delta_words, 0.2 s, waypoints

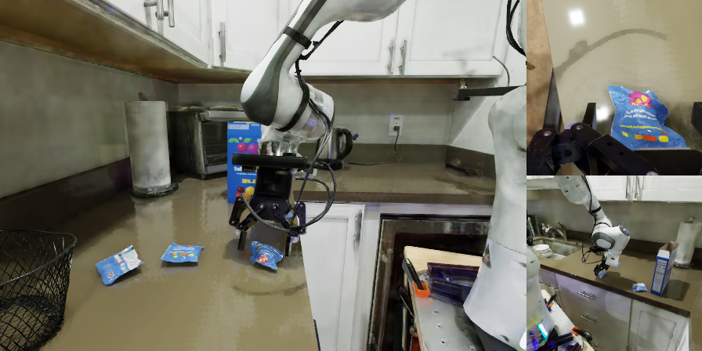R 3 269 492, -14 86 -49, -96 1 28, 89. Camera 289, 0 23 97, 100 -1 0

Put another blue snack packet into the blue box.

R right 1 down 10 away 1 tipaway 2
